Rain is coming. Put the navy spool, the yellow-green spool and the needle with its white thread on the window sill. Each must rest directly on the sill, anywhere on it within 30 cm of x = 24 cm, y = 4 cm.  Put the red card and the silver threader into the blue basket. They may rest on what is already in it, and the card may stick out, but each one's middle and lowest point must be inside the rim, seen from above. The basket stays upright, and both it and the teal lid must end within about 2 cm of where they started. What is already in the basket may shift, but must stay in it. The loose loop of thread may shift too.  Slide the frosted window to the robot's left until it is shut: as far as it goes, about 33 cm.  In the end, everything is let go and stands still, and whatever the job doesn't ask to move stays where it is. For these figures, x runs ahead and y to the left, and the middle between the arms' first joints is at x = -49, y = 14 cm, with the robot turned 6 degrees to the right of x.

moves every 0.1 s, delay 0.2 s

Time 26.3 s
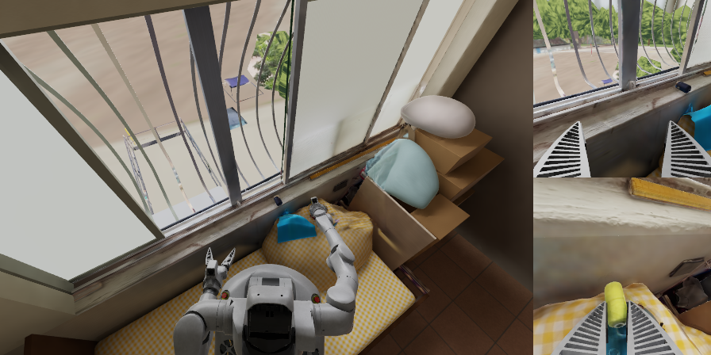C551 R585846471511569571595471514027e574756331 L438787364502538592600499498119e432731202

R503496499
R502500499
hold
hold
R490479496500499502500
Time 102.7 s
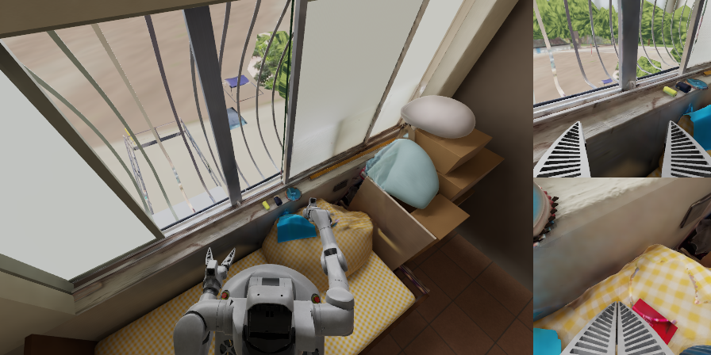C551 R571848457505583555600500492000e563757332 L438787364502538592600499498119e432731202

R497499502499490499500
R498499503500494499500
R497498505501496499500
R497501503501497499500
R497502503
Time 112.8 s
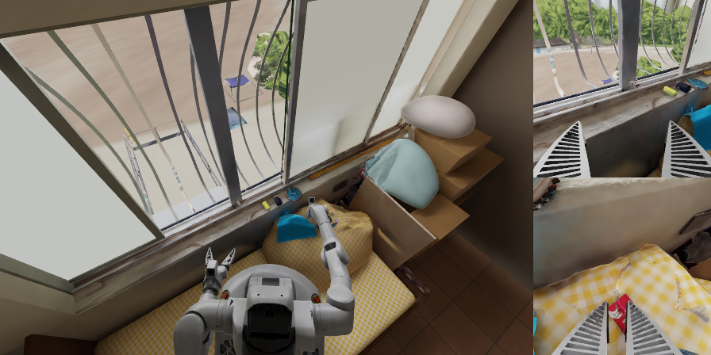C551 R578849454513586549598483505025e564753336 L438787364502538592600499498119e432731202

R499503497
R499503497
R499502497
R499502497
R500502498
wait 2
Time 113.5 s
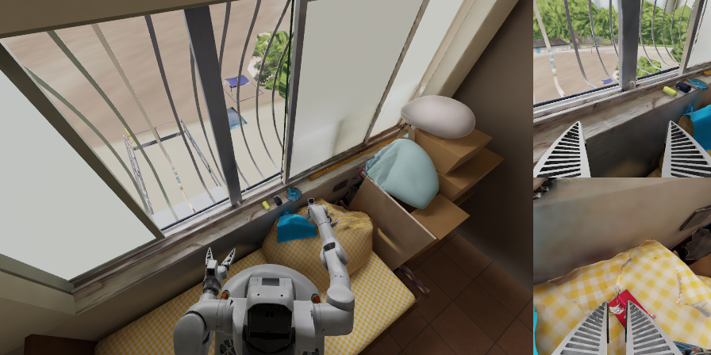C551 R577850453514587547598482504025e563753336 L438787364502538592600499498119e432731202

hold
hold
R499504499500500500495
R499509498500500500495
R500510499500500500495
R501510498500500500495
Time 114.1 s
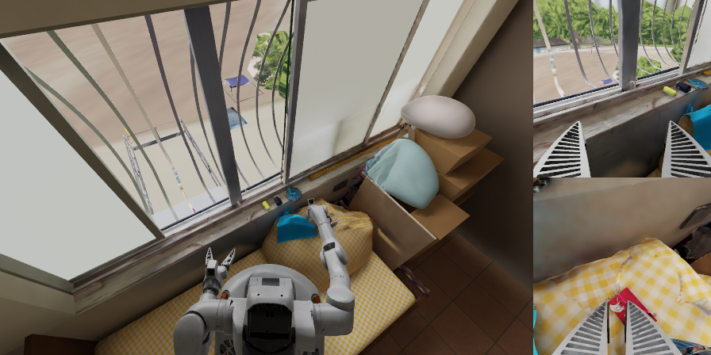C551 R577851452514587547598482504022e563754335 L438787364502538592600499498119e432731202

R500506500501500500495
R500505502501500500495
R501505503501500499495
R500503507501500499495
R499500510502500500495
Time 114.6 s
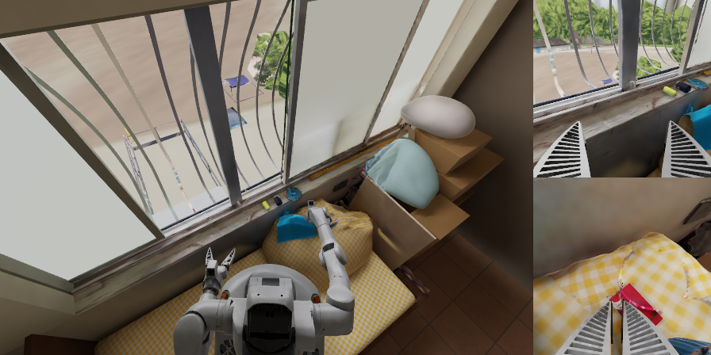C551 R577855451513587547598483503012e562754335 L438787364502538592600499498119e432731202

R500498511503500500495
R501498512504501499500
R501499513505501499500
R501499513505501500500
R503500511504501499500
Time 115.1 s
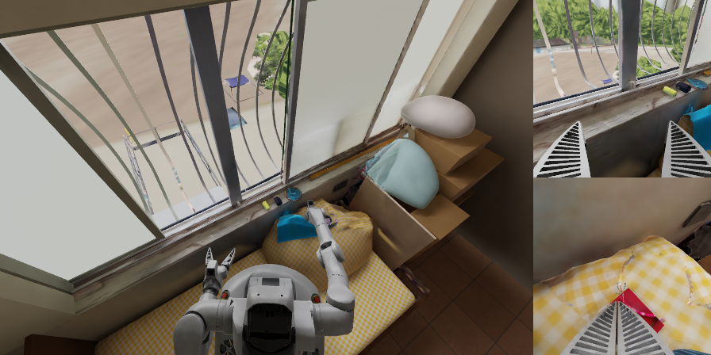C551 R577857454514586549598483502000e560752337 L438787364502538592600499498119e432731202

R502500510504501499500
R502499511504501499500
R501492503502499499508
R499485495499497499508
R498485486493493498526
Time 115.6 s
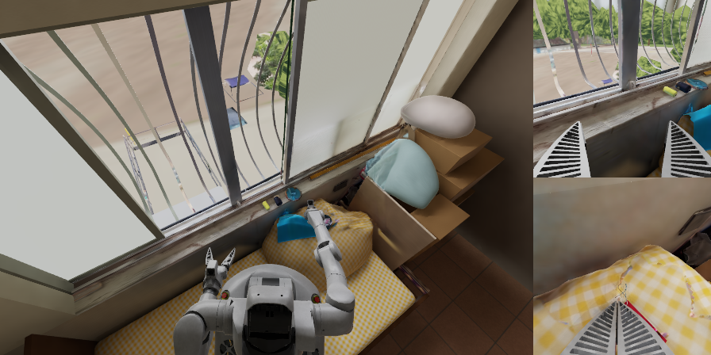C551 R578857459516582554598482499000e557751338 L438787364502538592600499498119e432731202

R497486482490490496522
R498487493494493497512
R503492501
R504498501
R503499500
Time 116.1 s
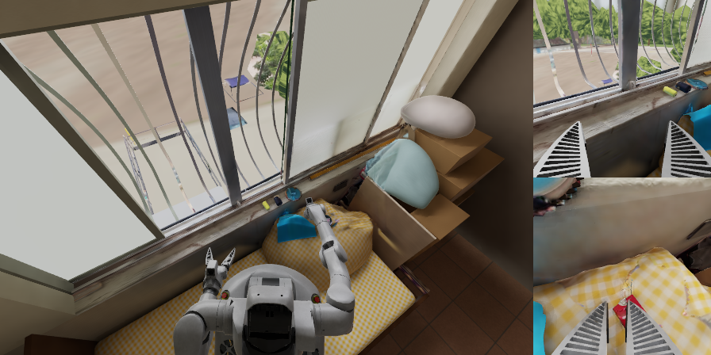C551 R575850455512587549597480512025e563752337 L438787364502538592600499498119e432731202

R502499500
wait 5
R503505505503504501495
R505509509505506502495
R501510505504505502495
R501510503503504502495
